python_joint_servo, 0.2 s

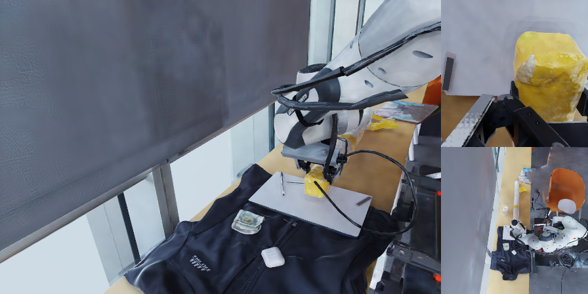R joints 49 76 -56 -108 72 137 43, 574 -130 64, -1 -24 -97, 100 4 -2, 59. Camera 338 604 514, 58 -71 -41, -79 -60 -7
arm.servo_j([0.860, 1.319, -0.978, -1.886, 1.255, 2.390, 0.752])
arm.gripper.move(0.059)

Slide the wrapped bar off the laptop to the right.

arm.servo_j([0.789, 1.313, -0.997, -1.873, 1.272, 2.415, 0.641])
arm.gripper.move(0.018)
